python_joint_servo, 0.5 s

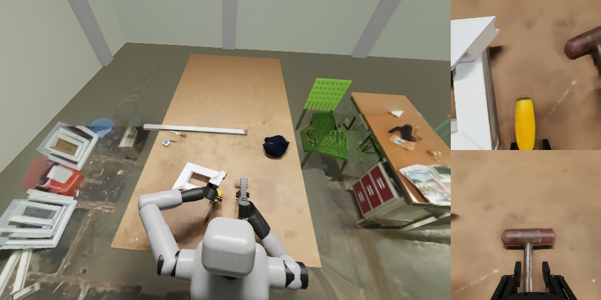R joints 14 14 -39 -105 61 46 -66, 486 -66 49, 71 0 -70, 1 -100 1, 29. L joints -77 39 99 -102 -134 36 58, 429 100 35, 25 -9 -96, -34 -94 -1, 38. Camera -84 29 1221, 62 3 -79, 8 -100 2
right.servo_j([0.247, 0.236, -0.677, -1.841, 1.062, 0.797, -1.153])
right.gripper.move(0.029)
left.servo_j([-1.348, 0.677, 1.730, -1.778, -2.336, 0.624, 1.007])
left.gripper.move(0.038)

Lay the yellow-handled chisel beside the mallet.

right.servo_j([0.162, 0.295, -0.527, -2.011, 1.128, 0.924, -1.165])
right.gripper.move(0.030)
left.servo_j([-1.277, 0.663, 1.697, -1.737, -2.278, 0.639, 0.991])
left.gripper.move(0.000)
